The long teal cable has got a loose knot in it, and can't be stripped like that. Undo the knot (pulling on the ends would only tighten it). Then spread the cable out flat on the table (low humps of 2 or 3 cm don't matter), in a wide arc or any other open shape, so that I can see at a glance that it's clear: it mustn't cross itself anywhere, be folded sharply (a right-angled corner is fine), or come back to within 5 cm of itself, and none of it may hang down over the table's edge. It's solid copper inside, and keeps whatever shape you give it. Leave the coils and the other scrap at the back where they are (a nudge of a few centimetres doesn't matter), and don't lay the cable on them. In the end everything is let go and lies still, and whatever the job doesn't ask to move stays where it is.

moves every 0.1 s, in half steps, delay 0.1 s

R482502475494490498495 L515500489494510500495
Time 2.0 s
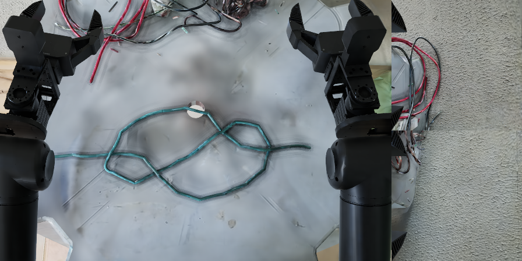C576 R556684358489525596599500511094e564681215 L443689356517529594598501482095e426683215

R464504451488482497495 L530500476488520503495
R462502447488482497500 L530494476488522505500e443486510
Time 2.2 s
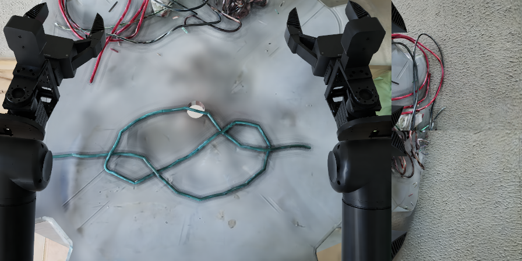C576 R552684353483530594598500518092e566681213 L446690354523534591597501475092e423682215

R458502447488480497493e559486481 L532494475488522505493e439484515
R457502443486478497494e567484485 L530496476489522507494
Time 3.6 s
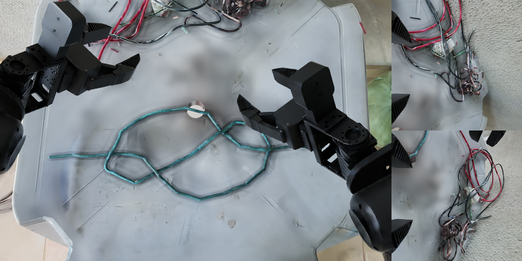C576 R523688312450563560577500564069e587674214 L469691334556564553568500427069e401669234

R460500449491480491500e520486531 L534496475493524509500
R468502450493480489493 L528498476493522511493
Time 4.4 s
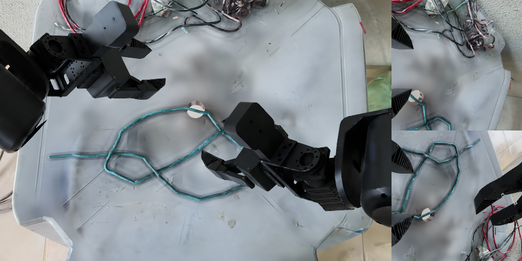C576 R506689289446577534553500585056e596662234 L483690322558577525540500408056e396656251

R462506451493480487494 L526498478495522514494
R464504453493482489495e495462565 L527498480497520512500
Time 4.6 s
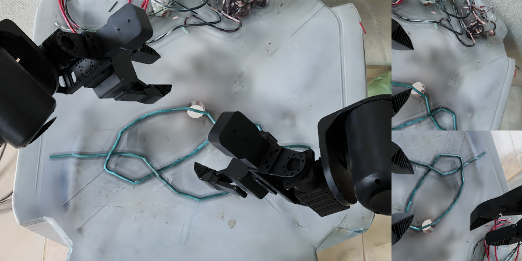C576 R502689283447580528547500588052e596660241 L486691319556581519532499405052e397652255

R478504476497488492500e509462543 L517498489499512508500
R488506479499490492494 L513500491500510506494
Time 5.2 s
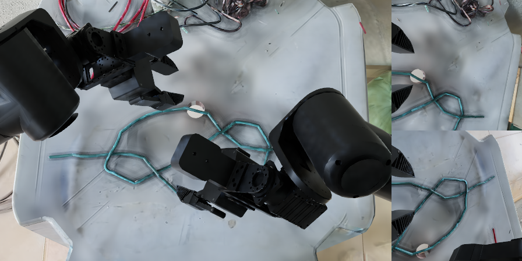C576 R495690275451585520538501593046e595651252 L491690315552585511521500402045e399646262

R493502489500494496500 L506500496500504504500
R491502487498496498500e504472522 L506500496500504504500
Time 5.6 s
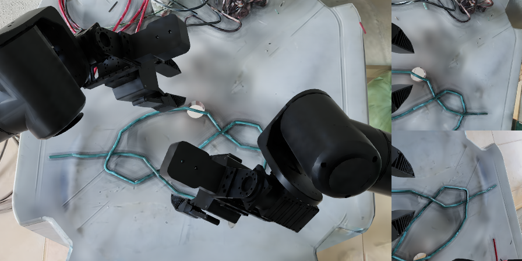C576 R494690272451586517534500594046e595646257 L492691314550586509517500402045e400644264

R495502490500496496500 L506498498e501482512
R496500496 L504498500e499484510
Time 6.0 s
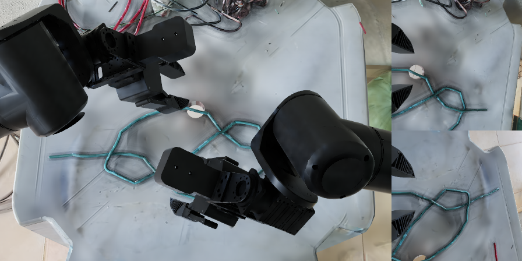C576 R493690271452586516533501595046e595644259 L493690314550586508516500401045e399642265

R504502502
hold
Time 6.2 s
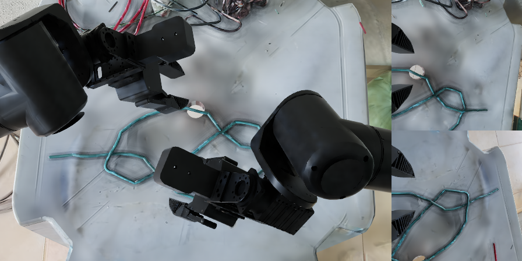C576 R493690271452586516533500595046e595643259 L493690314550586508516500401045e399642265

hold
hold
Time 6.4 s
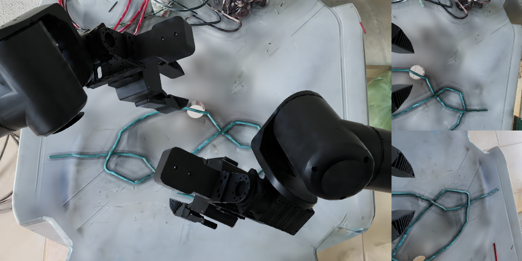C576 R493691271453586516533500594046e595644258 L493690314550586508516500401045e399642265

hold
R502528500 L500528498498504500500
R504554498 L500554496498506500500
R505560488498500500492 L493566492498504502493
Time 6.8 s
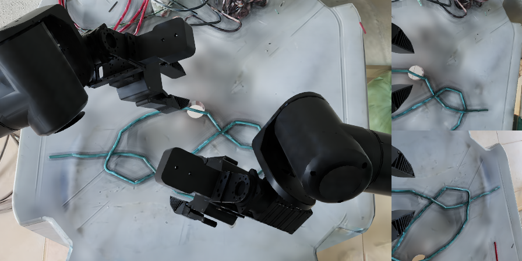C576 R493696272453586517533499594046e595647256 L493695314550586507514500401045e399643264

R503550488498500500492e513504483 L495556490498504502493
R501540490498500500494e514492495 L498546494500504502495
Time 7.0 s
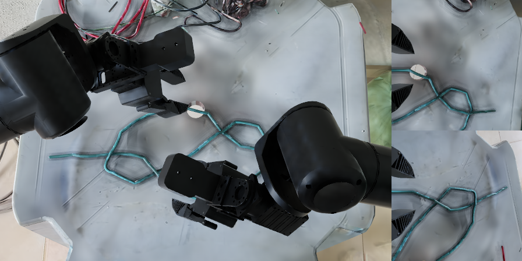C576 R493701271452586517533500594041e597648254 L492701313550586506512500401041e398644263

R504522496 L498526496
R502518496 L498522494
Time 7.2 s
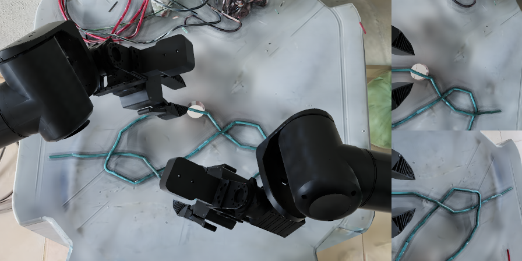C576 R494704270453586517533500594039e598648253 L492704313550587506511500401039e398645262

R500520498 L498522498
R502522494 L498524496
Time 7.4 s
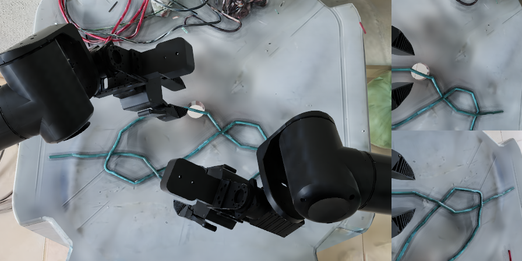C576 R494706271452586517533499595039e598648252 L492705313550587506511501401039e398645262

R502518496 L498520498498502500500
R502516496e502494502 L498518496
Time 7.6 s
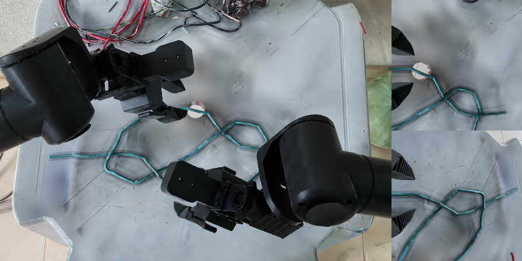C576 R494708270452586517533499595039e598648252 L492707313550586505510500401039e398646261

R500516496e502494502 L498518496
R502516500 L500518498
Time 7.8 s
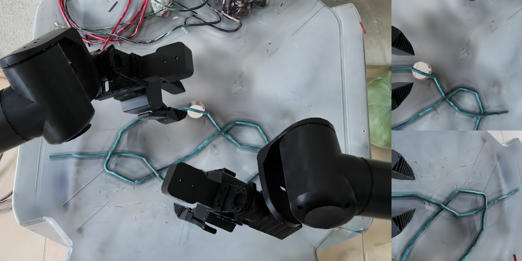C576 R494709270452586517533500594039e599648252 L492709312550587505510500401039e398646261

R502514500 L500516498
R502510498 L500510498
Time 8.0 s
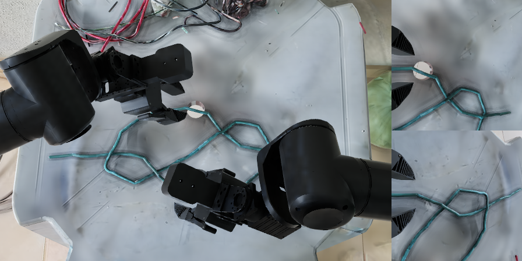C576 R494710270452586517533499595039e599648252 L492710313550587505510500401039e398647261

R500504498 L502504498
hold
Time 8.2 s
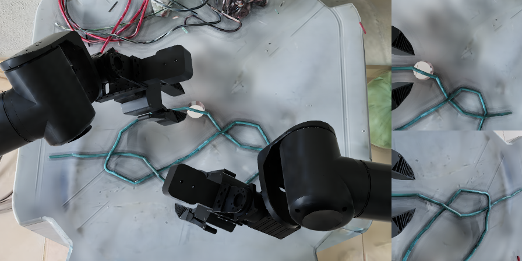C576 R494711270452586517533500595039e599648251 L492711312550587505510500401039e398647260

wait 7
R500512500500496500493 L498512502500494500492
R500522500500492500493 L494522504500488500492
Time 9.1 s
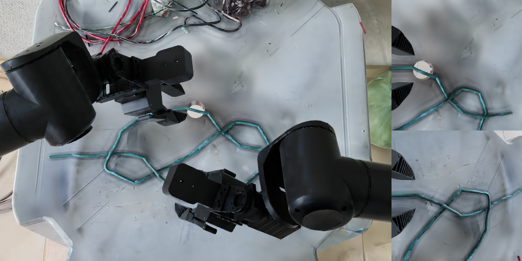C576 R494712270452586516532500595038e599648251 L492712313549587506512500401038e398648260

R504516502500494498495 L496516498498492500494
R504514504500498498494 L500514498500498500494
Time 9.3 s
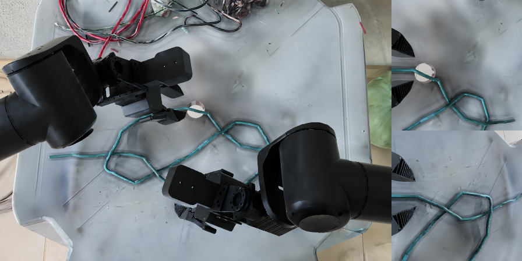C576 R494714269452586514529500596033e599648251 L491714313549587507515500401033e398649259

R502516504500500500495 L502514500
R502518500 L500518498
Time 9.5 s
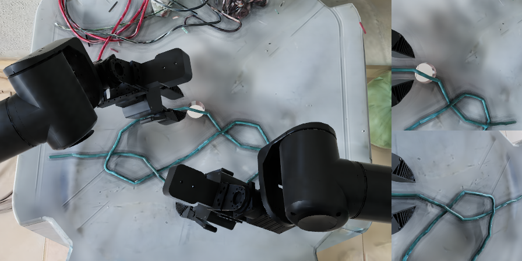C576 R494715270452586515529500596030e599648251 L491715313549587508515500401030e399649259

R504512500 L500512500
R504506502500500498471 L500506500500500498471
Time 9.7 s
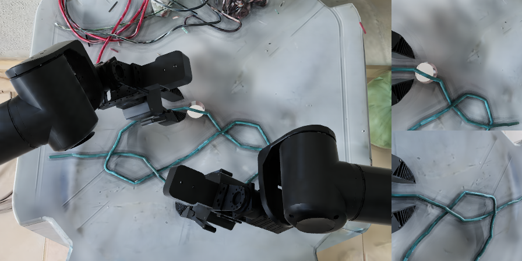C576 R494716270452586514529500596029e599649251 L491717313549587508515500401029e399650258

R504504502500500498471 L502502500500500498471
R506502504502500498481 L498502500498498500481
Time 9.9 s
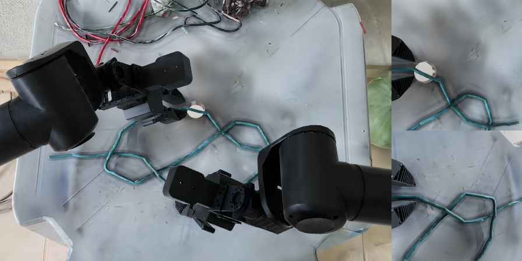C576 R494716269451586514529501596005e599649251 L492716313550586508515500401005e399650258

R506500504 L496502500
R506500504 L496502500
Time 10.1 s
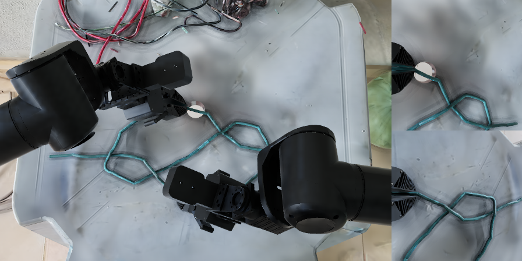C576 R494716270452586514529501596005e599649251 L492716313550586508515500401005e399650258

R504500502
R504490502 L498492500
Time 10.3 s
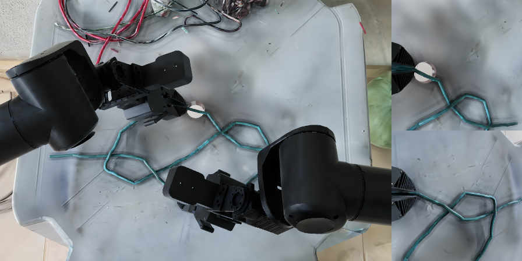C576 R494716270452586514529500596005e599648251 L492716313550586508516500401005e399650258

R504480502 L498482500
R500484504 L500482500
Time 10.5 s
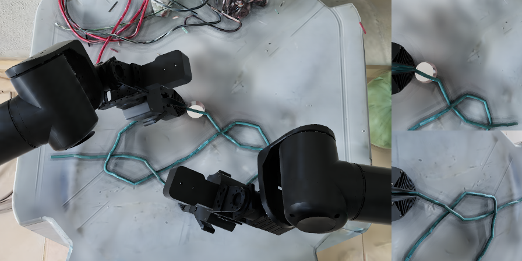C576 R494714269452587514529501596005e599648251 L491716312549587507516499401005e399650258

R500494506 L502486502
L502494500
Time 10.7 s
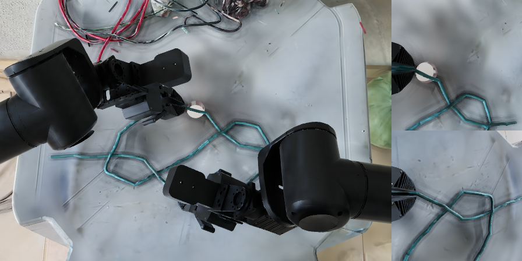C576 R494714269452587514529500596005e599648251 L491715313549587508516499401005e399650259

L504494502
L504494502
L504494502
L504494500
L502496500
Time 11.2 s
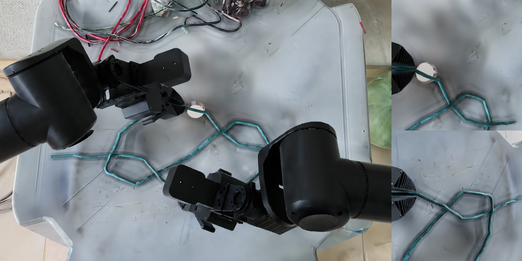C576 R494714270452587514529500596005e599648251 L491715313549587508516499401005e398649259

hold
hold
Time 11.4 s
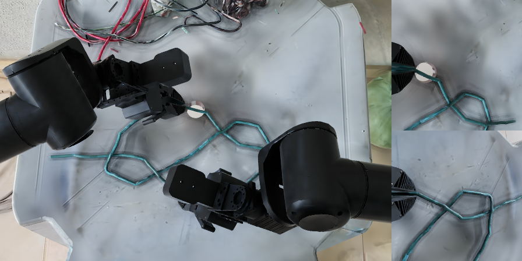C576 R494714270452587514529500596005e599648251 L491714313550587508516499401005e398649259

hold
R528496494 L470494502
R557492486500496500496 L440490505502498500496
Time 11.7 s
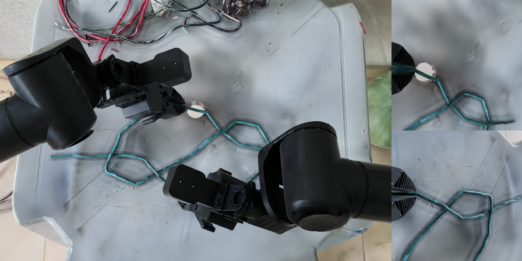C576 R496713269452587514529500596005e602646250 L490714312550586507515499401005e396648258

R543494491 L450496508
R541496489500496500496 L456500499498496500496
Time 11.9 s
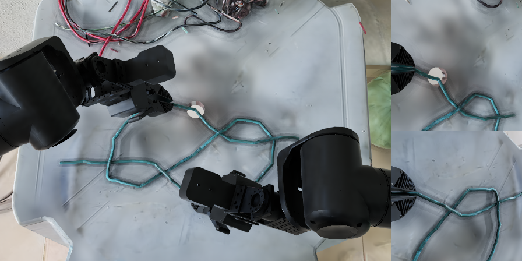C576 R502713268452587514527500596005e606643247 L483713314549586509517501401005e393647256

R555498486500494502496 L442502497498494500496
R545502490 L448504502500494502496
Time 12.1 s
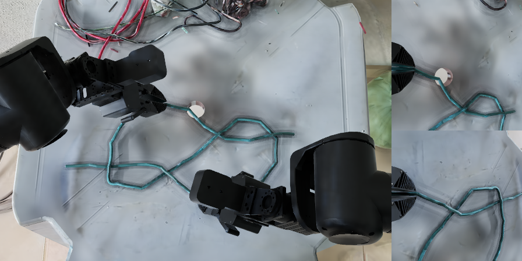C576 R507712268451586513525499597005e611639244 L478713314549586510519500402005e390646254

R545502488498494498496 L454504498500494500496
R559500489498490500496 L442502497500490500496
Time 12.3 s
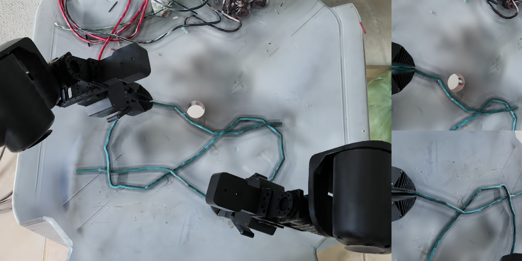C576 R511712266451586511523500597005e615635239 L474712314550586510520500402005e386644251

R546502494 L450504502500490502496
R544502495500490500496 L456502497500490500496
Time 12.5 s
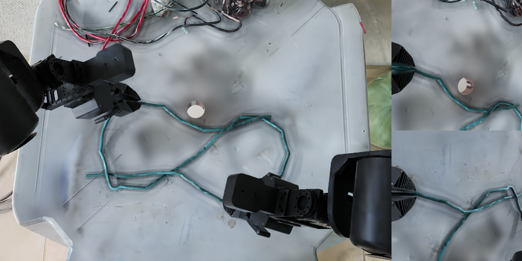C576 R517712266451587511521500598005e619631236 L468713314548587512524500403005e383643248

R558500498500482500496 L441502495500484500496
R550504498500490498496 L450506498498486502496
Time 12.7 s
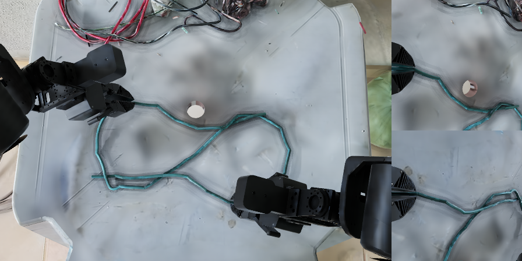C576 R523712266450586507513499599005e621627232 L462712314548586515530500404005e381642245

R546504500498486500496 L457506493498484500496
R561502505498476500496 L445504492500476500496
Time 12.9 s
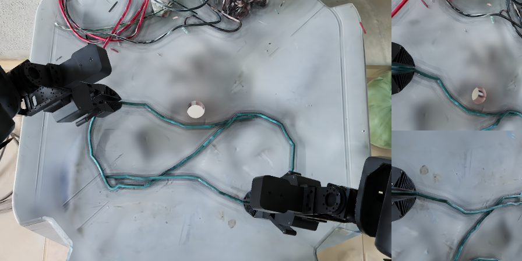C576 R526712266449586504507500600005e624623228 L459712314548586517534500406005e378640242

R553506510500488498496 L453506494500482502496
R547508510500484498496 L459506491500480500496
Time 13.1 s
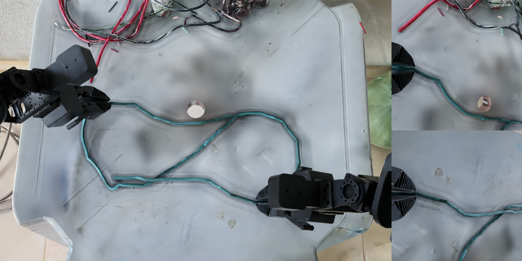C576 R532712267450586501502500600005e625620224 L453713313546586521541500409005e376639238

R559506511500470500496 L449508488498470500496
R549508514500484498496 L457508491498480502496e488500469
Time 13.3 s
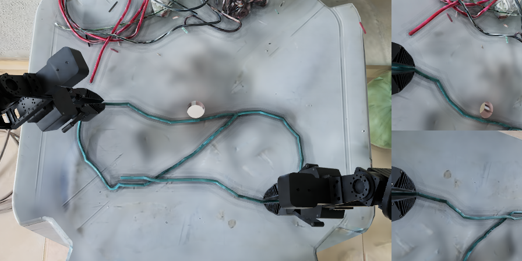C576 R537712268449586495489500599005e626619223 L448713312543586526551500414005e374638235

R545510517500484498496 L465508489500480502496e490502469
R551508516498470500496 L457510485500470500496
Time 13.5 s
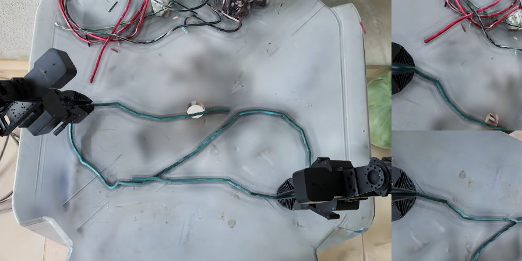C576 R541713269450586492483500599005e626618222 L446713312541586529557501418005e373638232

R544510519500484498496 L465510487498480500496
R535508517502486500496 L469508490498482500496
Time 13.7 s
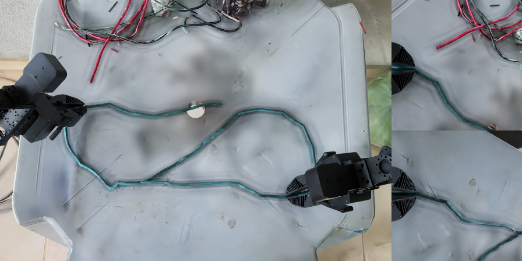C576 R547714271452587488476500597005e626618222 L441714311539586532564500423005e372637229

R533504511500478502496 L469508490500478500496
R540508519500482498496 L465508491500478502496
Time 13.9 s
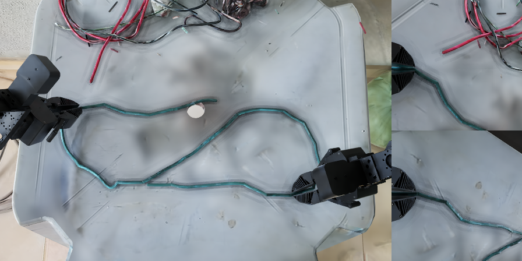C576 R550714272452586484468500595005e626618223 L438714310536586536570500429005e371636227

R521504514500490500496 L479508490498488502496
R517502511500492500496 L483506491498490500496
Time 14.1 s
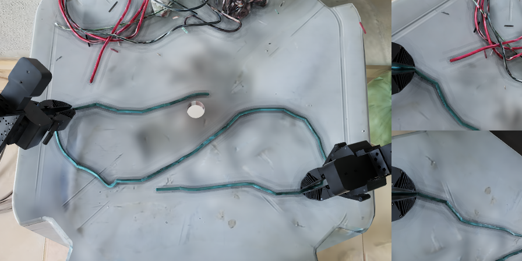C576 R553715273453587482464500593005e626619224 L436715310534586537574500432005e370635226

R519502507500488500496 L483504493500488500496
R519504511500490500496 L481506493500488502496
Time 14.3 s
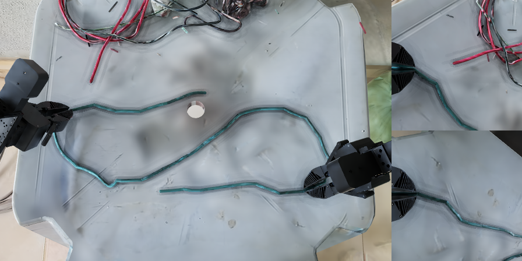C576 R555715274454587480459500591005e625619225 L435715309533586539577500436005e369634225

R515504509500492500496 L485506493498490502496
R513502507500492500496 L487506493498492500496
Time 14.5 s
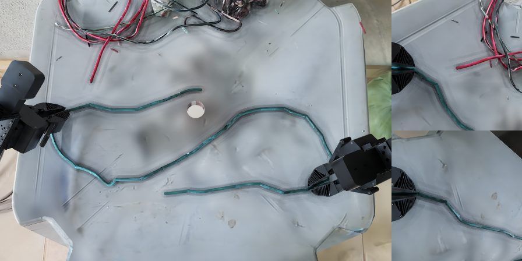C576 R556715275455587478457500590005e625620225 L434715309531586540579500439005e369634224

R513502507500492500496 L486504495500492500496
R513502509500492500496 L484506495500492502496
